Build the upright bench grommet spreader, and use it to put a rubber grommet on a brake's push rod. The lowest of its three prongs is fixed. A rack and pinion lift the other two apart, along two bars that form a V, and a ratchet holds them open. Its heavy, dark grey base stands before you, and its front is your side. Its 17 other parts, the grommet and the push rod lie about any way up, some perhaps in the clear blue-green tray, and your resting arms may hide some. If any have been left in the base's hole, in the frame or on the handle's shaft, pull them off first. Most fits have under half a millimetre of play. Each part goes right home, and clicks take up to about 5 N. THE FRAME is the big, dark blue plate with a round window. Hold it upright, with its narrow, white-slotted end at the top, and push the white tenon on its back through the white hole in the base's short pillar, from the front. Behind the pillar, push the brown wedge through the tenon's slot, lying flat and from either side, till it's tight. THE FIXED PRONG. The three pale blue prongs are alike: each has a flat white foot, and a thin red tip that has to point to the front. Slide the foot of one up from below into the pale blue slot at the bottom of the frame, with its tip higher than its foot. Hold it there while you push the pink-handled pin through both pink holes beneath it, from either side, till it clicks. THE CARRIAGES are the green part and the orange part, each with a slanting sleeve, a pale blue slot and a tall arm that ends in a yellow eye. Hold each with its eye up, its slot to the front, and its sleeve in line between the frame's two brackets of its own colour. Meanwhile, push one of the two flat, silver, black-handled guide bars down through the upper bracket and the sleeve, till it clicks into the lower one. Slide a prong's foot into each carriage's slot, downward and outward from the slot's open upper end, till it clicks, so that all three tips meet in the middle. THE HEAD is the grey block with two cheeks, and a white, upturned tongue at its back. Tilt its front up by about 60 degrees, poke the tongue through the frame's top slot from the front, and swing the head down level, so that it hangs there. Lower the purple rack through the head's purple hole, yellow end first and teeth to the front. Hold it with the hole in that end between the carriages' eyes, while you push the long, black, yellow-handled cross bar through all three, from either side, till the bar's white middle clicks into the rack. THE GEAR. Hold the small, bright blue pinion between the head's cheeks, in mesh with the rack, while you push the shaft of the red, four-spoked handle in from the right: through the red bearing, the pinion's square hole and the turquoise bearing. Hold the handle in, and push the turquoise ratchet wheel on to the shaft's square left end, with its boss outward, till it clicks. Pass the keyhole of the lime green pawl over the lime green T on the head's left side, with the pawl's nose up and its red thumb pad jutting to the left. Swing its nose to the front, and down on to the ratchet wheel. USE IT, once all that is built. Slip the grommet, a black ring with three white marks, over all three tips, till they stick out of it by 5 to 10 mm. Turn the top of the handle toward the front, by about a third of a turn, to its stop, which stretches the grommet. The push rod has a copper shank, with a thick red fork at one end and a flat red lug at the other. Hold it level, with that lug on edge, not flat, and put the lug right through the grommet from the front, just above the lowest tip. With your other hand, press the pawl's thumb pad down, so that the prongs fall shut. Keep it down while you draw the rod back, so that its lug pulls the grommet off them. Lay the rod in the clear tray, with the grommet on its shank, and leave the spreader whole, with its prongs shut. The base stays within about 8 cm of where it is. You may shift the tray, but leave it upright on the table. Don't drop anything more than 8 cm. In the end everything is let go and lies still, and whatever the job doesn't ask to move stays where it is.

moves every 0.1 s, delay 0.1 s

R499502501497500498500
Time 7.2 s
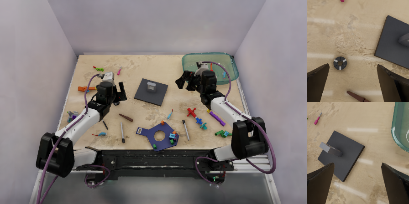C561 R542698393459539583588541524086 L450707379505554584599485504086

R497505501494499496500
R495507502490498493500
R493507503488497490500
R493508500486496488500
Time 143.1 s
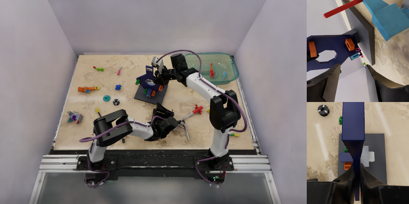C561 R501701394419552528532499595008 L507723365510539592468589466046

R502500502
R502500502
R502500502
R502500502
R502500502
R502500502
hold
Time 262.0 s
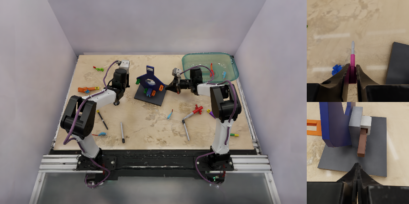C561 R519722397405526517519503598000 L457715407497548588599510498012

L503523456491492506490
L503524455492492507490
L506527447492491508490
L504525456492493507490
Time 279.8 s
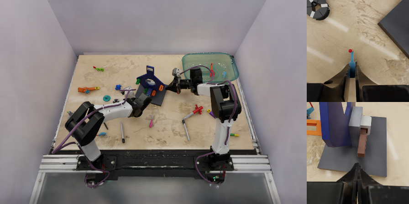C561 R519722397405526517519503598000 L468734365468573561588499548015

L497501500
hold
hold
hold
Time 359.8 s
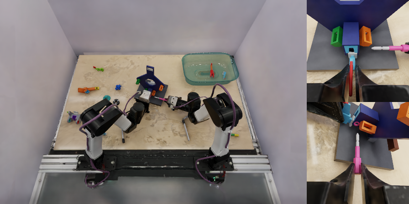C561 R518729380413522543528449582012 L493731381531527591595500468008

L500503501
L499503500
L499503500
L499503500
L499503500
L499502500
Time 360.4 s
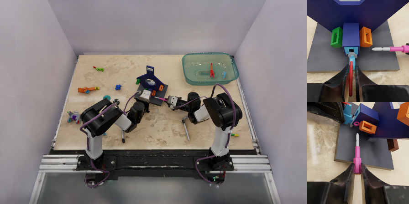C561 R518729380413522543528449582012 L493731382531527591595500468008

hold
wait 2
L501499501
L502499503
L502499504
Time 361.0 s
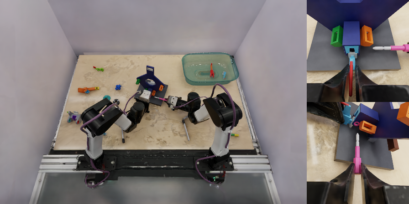C561 R518729380413522543528449582012 L493731382531527591595500468008

L502500505
L500502503
L500502501
hold
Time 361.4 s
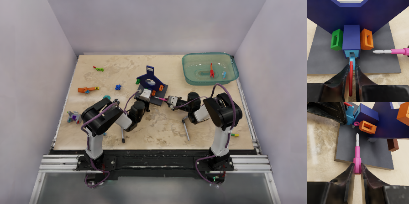C561 R518729380413522543528449582012 L493731383531527591595500468008

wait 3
L500498500
L500497500
L500496500
L501494500
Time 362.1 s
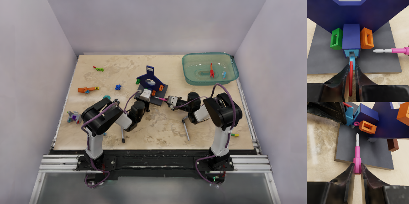C561 R518729380413522543528449582012 L493732383531528591595501468008

L501492500
L501491500
L500490500
L500490500
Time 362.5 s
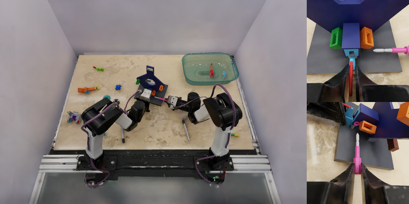C561 R518729380413522543528449582012 L493732383531529591595501468008

L500490500
L500490500
L500490500
L501490500
L501492500
L501496500
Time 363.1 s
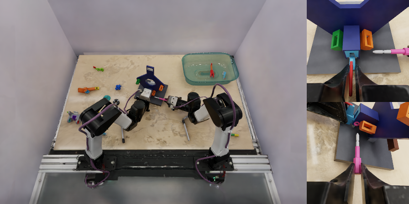C561 R518729380413522543528449582012 L493730383531528591595501468008

hold
L500498500
L500498500
L500498500
hold
L501498500
hold
hold
hold
hold
L499499501
L499500502
L499500501
L500500500
L501500499
hold
L502500499
L502500500
L501500501
hold
L500499501
L499499501
L499499501
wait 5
L500497500
L500495500
L500494500
L500492500
L500490500
L500489500
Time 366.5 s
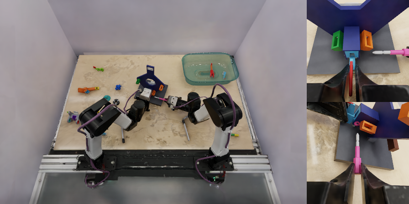C561 R518729380413522543528449582012 L493730383531528591595501468008

L500489500
L501488501
L501486502
L501490501
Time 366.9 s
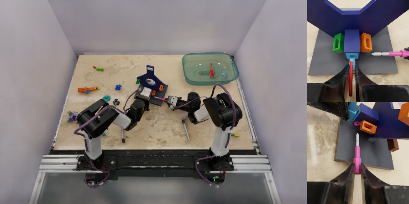C561 R518729380413522543528449582012 L493728383531528591595501467008

L501491501501499499493
L501491502
L501493502
L501493502
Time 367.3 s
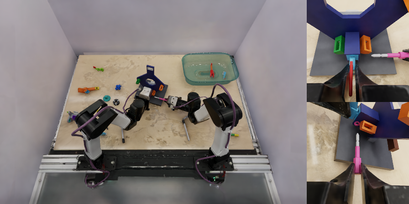C561 R518729380413522543528449582012 L493726383531527591595500467008

L501494502
L501494502
L501494502
L501494502
L501494502
L501495502
L501497502
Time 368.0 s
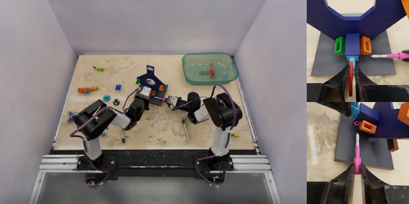C561 R518729380413522543528449582012 L493725383531527591595500467008

L501498502
L501498502
L501498502
L501498502
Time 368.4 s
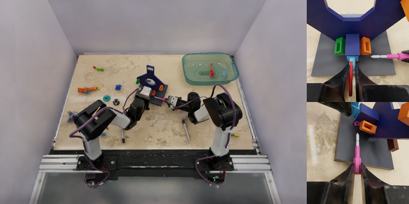C561 R518729380413522543528449582012 L493725383531527591595501468008

L501498502
L501498501
L501498501
L501498501
L501498501
L501498501
R498499501 L501498501
R496499501 L501498501
R494499501 L501498501
R492499502 L501498501
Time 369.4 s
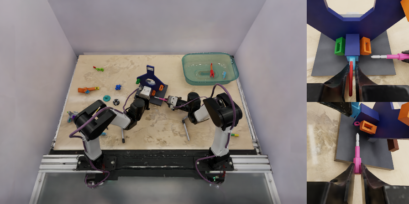C561 R518729380413522543527449582012 L493725383530527591595501468008

R492498503 L501498501
R492498505499500501490 L501499501
R492499505 L501498501
R492501504 L501498501
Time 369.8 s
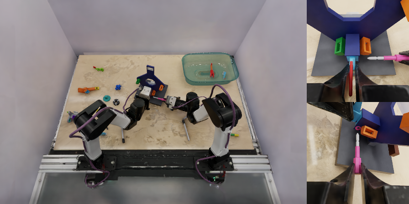C561 R515728380412521543527448581012 L493725383530527591595501468008

R494503502 L501498501
R496504502 L501499501
R498504503 L501498501
R499504503 L501498501
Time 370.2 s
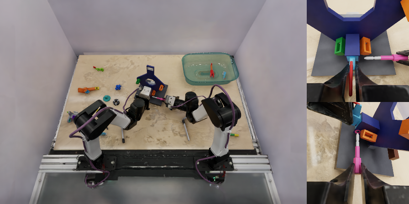C561 R514728380412521542527448581012 L493725383530527591595501468008

R499504502 L501498501
R499504502 L501498501
R499503502 L501499501
R499503501 L502498501
R500502500 L501498501
L501498501
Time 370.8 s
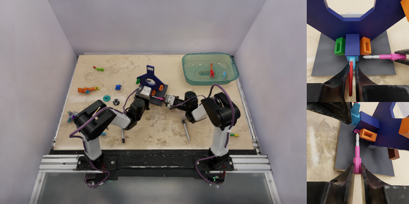C561 R514728381412522543527450582012 L493725383530527591595501468008

L501498501
L502498500
L502499500
R499499500 L502498500
R498499500
R497499500 L501498501
R497499500 L501499501
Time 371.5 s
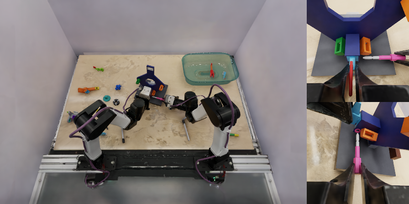C561 R513729380412522543527450582012 L493725383530527591595501468008

R497499501
R497499502 L502498500
R497499502 L502499500
R497500502 L501499501
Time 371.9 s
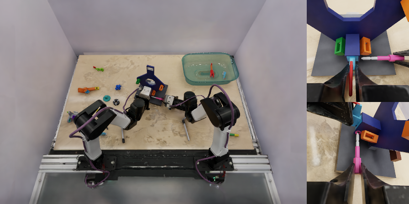C561 R513728381412522542527450582012 L493725383530527591595501468008

R497501502 L501498501
R497501502 L501498501
R497500501 L502499500
R498500501
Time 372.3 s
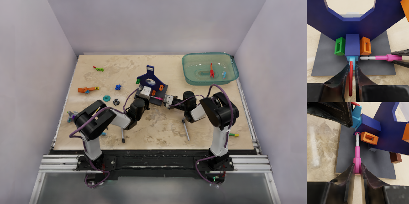C561 R512728381412522542527450582012 L493725383530527591595501468008

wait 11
R499500500
R498500501
R496500501
R496500502
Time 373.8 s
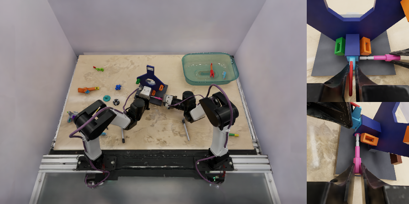C561 R511728381412522543527450582012 L493725383530527591595501468008

R497500501
hold
hold
hold
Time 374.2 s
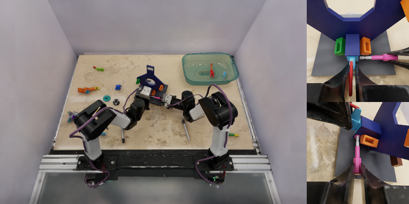C561 R510729382412522543527450582012 L493725383530527591595501468008

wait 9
R499500499500501500490
R498499499500502500490
R497500499500503500490
R497499499500504500490
R496499499500503501490
R495498499
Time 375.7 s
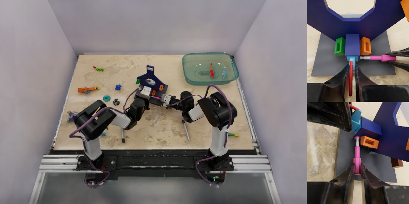C561 R509729382413522545529450581012 L493725383530527591595501468008

R495497499
R494495499502500501490
R492494500
R491494500502499502490
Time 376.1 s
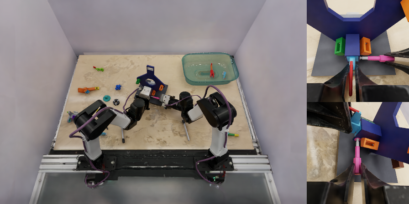C561 R508729382414523546531450581012 L493725383530527591595501468008

R490493501502498502490
R489493501502498502490
R488493501503498502490
R488493502503498502490
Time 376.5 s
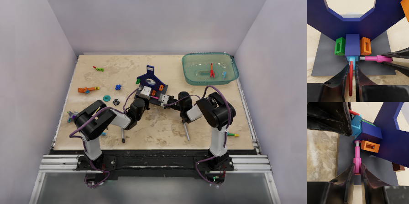C561 R507729382414523547531450581012 L493725383530527591595501468008

R486493502503497502490
R487492501503497502490
R489492501503497502490
R489492501503497502490
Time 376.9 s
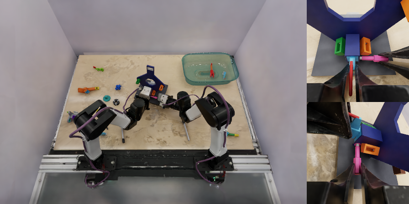C561 R505729383414522547531450581012 L493725383530527591595501468008

R489492501503497502490
R489492501503497502490
R489492501503498502490
R489492501503498502490
R489492501503497502490
R489492501503498502490
R490492501503498502490
R490492501503498502490
R490492501503498502490
R489492501503497502490
R489492501503497502490
R491492500499498504490
R493493500496498505490
R496493501492498506490
R498494501490498506490
R498494501487498508490 L502499501
R497494501485498508490 L502499501
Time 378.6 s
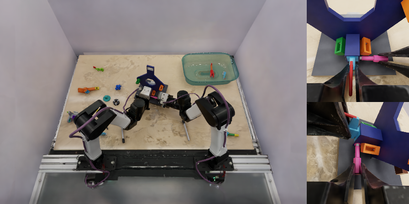C561 R505729383414523545533457584012 L493725383530527591595501469008

R497493501486499507490 L502499501
R497493501488499506490 L502499500
R496493501494500503490 L502499500
R496493501499500500490 L502499500
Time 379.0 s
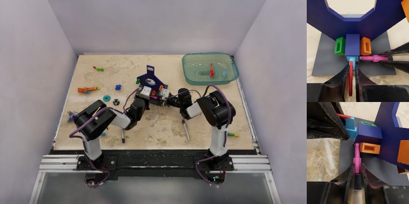C561 R505729383412523542534469589012 L493725383530527591595501469008

R495492501506499498490 L502499500
R495493500511498496490 L502499500
R494493499518498495490 L502499500
R493494498523498493490 L502499500
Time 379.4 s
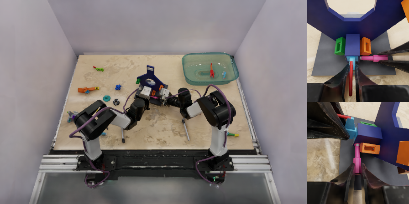C561 R505729383412524542533467589012 L493725383530527591595501469008

R493494498527499493490 L502499500
R495495498530500493490 L502499500
R496495497529500494490 L502499500
R496494497527501494490 L502499500
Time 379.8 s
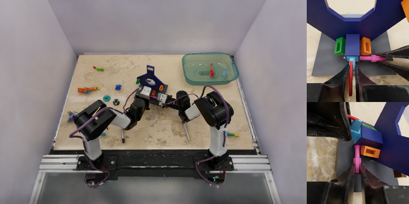C561 R504729383414522546530448580012 L493725383530527591595501469008

R496494497521501494490 L502499500
R496494497517501495490 L502499500
R497493498510500497490 L502499500
R497493498505499499490 L502499500
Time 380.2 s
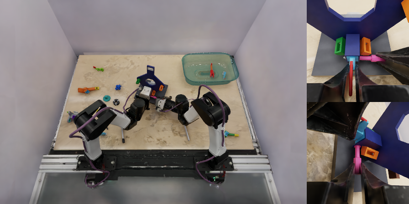C561 R504729383416519551527433570012 L493725383530527591595501469008

R497494499497498503490 L502499500
R498493499492498505490 L502499500
R498494500486498508490 L502499500
R498494501480498509490 L502499500
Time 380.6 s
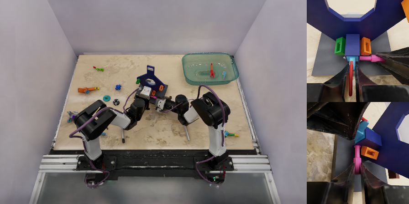C561 R504729383416519550527435571012 L493725383530527591595501469008

R498493500483498508490 L502499500
R498493500488499506490 L502499500
R498493500494499504490 L502499500
R498493500496499503490 L502499500
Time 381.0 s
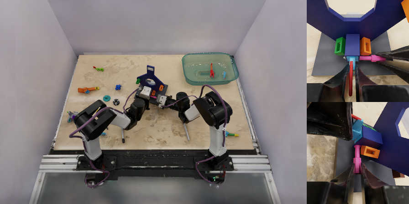C561 R504729383414521547530446579012 L493725383530527591595501469008

R498493500497499502490 L502499500
R498493499497499502490 L502499500
R498493499498499502490 L502499500
R498493499 L502499500
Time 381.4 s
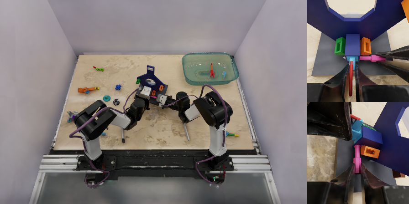C561 R504729383414521547530447579012 L493725383530527591595501469008

R498493500 L502499500
R498493500 L502499500
R498494500 L502499500
R498494500 L502499500
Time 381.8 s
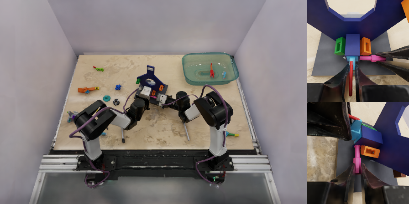C561 R504729383414522547531449581012 L493725383530527591595501469008

R498494500 L502499500
R498494500 L502499500
R499496500501499501490 L502499500
R500498500501500500490 L502499500
R500499500501500500514 L502499500
R500499500501500500511 L502499500
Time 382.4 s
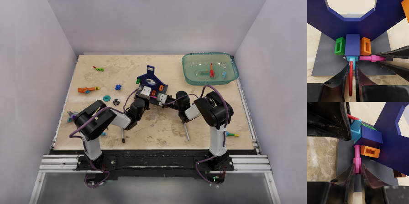C561 R504729383414522546531450581012 L493725383530527591595501469008

R500499500501500500510 L502499500
hold
R502501501
R502501501
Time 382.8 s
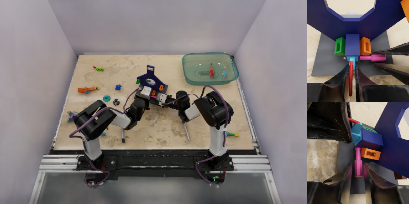C561 R503728383413521545530451582023 L493725383530527591595501468008

R507500498
R512499496 L500500500
R517498493
R520499492
R516501495
R513502498
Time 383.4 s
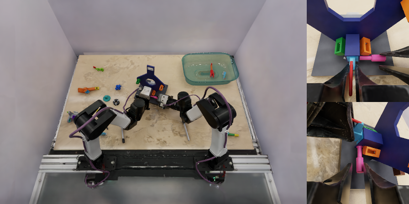C561 R505727381413521545530451582023 L493725383530527591595501468008

R509504500 L500500500500500500514
R508504499 L500500500500500500510
R508504500 L500500500500500500509
R508504500 L494514495496500505500
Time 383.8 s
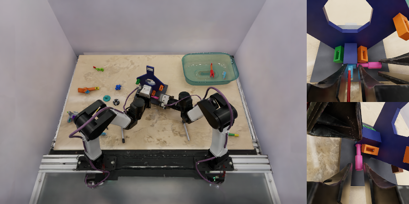C561 R506726380413521545530451582023 L495720385532521592595498468019

R507503500 L492520493494500506500
R504501500 L493520493494500506500
L491518487494500506500
L489517482494500506500
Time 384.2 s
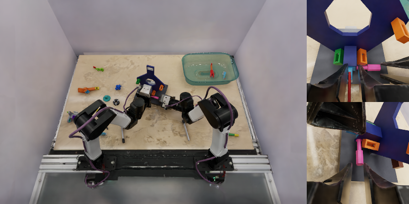C561 R508727380414522546531450581023 L495720385532520593595497468019

L488515477494500506500
L490510476495500505500
L493508481496500504500
L494509480495500504500
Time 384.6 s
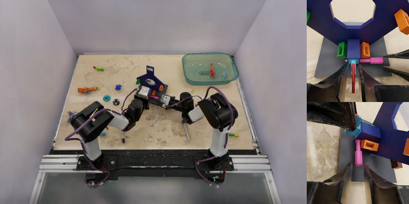C561 R508727380414521546531450581023 L492720382532522592595498468019

L494512480495499505500
L492513479495499505500
L493513483495498505500
L492513484495498505500
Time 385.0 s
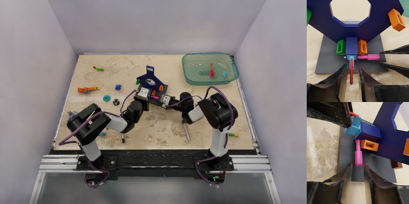C561 R508727380414521546531450581023 L492719379533522592594497467019

L492513484495498505500
L491513482495498505500
L491513482495499505500
L492514485495498506500
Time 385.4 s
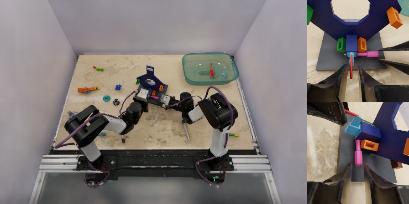C561 R508727380414521546531450581023 L492718376533522592594497467019

L493514488495498506500
L494515489495498506500
L494516490495499505500
L494514490496499505500
